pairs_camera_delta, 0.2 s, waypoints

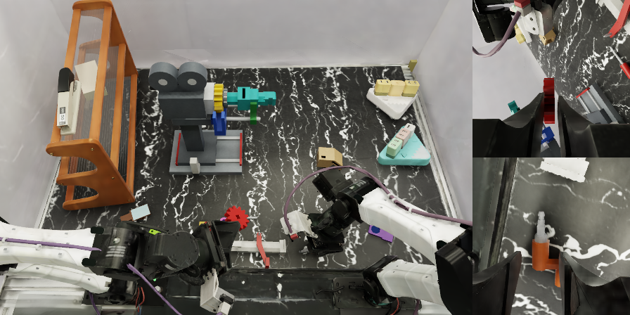R 202 222 905, -44 63 64, -25 -77 59, 40. L -5 151 737, 82 0 58, -47 57 67, 12. Camera 921, -4 -52 -85

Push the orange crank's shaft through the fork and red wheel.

R: position x=-1 y=+3 z=+2 rotation rx=-1.1 ry=+0.9 rz=-0.2 | L: position x=+0 y=+0 z=+0 rotation rx=-0.4 ry=+0.1 rz=-0.2 grip=-11
